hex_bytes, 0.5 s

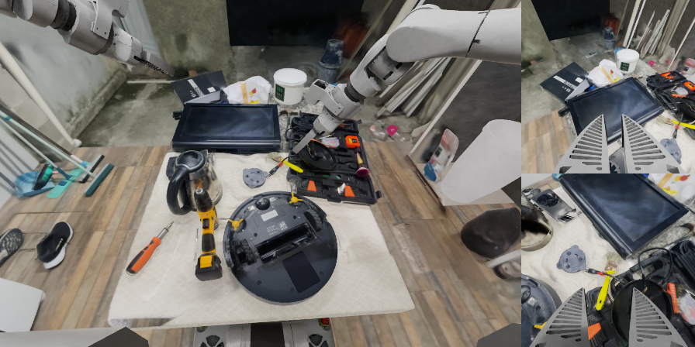R 151 478 556, -34 90 26, 60 -1 80, 77. L -271 264 621, 33 68 66, 89 0 -45, 27. Base. Head 0 50. Camera 650, 1 76 65, 100 -1 0

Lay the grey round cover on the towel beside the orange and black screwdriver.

9CE50DA979ED77934D0C4800800800800800800C53800800800800800
